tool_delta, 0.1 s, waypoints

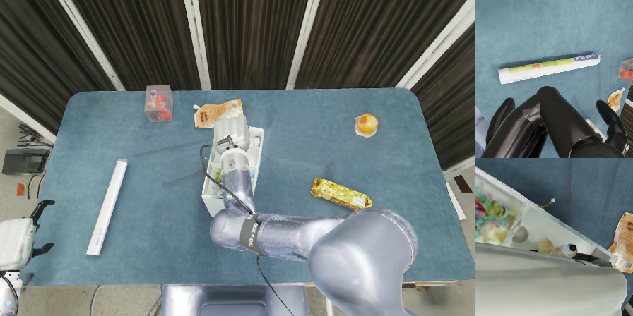R -24 618 308, -12 99 1, -39 -6 92, 36, tips -21 102 109, -42 132 131, -36 79 73, -54 75 74, -70 76 61. L -471 661 110, 24 88 41, 9 -44 89, 98, tips 25 77 129, 39 163 131, 40 84 70, 54 79 61, 67 79 52. Camera 854, 0 91 40, 100 0 0

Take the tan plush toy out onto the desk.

R500500498500499500464
